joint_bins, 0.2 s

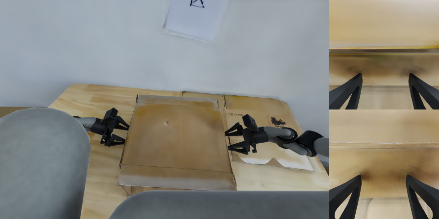R joints -26 64 -57 -82 35 -34 -56, 413 -187 93, 6 90 -44, 100 -7 0, 60. L joints -7 56 -21 -85 25 -26 -79, 436 199 91, -5 -90 -43, -100 6 -1, 60. Torso joints 661. Base. Camera 66 62 632, 69 -1 -72, 0 -100 1

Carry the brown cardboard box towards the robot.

128 128 128 128 128 128 128 170 128 128 128 128 128 128 128 169 128 128 128 128
